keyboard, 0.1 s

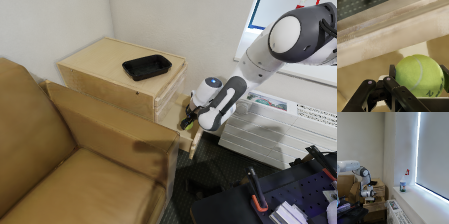R 142 727 650, -17 97 18, -71 1 -71, 64. Camera 483, 4 70 72, 100 -5 0

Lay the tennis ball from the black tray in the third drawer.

> f8 x40
